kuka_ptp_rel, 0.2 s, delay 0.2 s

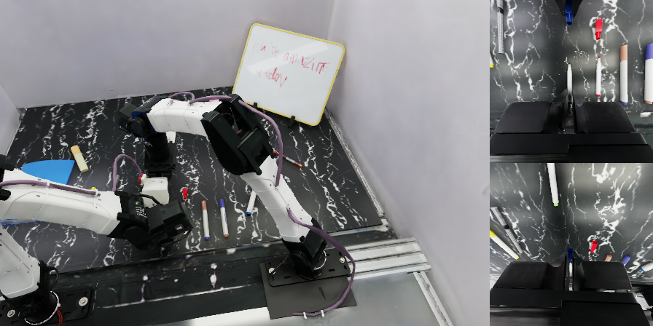R joints 48 127 107 -62 6 52, 292 39 53, 17 4 -98, -6 -100 -5, 10. L joints -78 94 48 -34 -44 -67, 147 49 29, 70 0 -71, -6 -100 -6, 8. Camera -304 -102 765, 66 -10 -75, -15 -99 0

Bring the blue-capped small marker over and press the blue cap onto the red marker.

R: PTP_REL {A1 -0.03, A2 0.07, A3 -0.03, A4 0.03, A5 -0.40, A6 -0.21}
R: GRIP(0.0)
L: PTP_REL {A1 -0.08, A2 0.30, A3 0.06, A4 -0.01, A5 -0.04, A6 -0.19}
L: GRIP(0.0)
